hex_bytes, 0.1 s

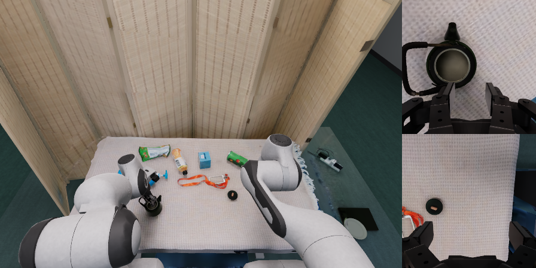R 268 810 429, 1 100 0, 2 0 -100, 85. L -246 998 453, 15 98 -11, 81 -18 -56, 37. Camera 1134, 1 73 68, 100 -2 0

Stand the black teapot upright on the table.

8008008008008008000038358058CD7FB8077E0909
